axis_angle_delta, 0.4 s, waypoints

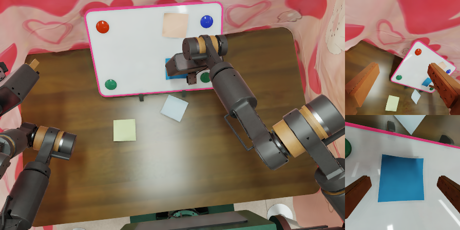R 516 -41 127, 12 28 -95, -15 95 26, 72. L 480 346 372, 73 -19 -65, 21 -84 49, 53. Camera 199 24 1132, 17 -2 -98, -11 -99 0

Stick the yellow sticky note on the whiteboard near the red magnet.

right position: -1.2 0.0 2.2; rotation: -0.17 -0.93 0.34 0.2
left position: 0.0 0.0 0.0; gripper: 5.2
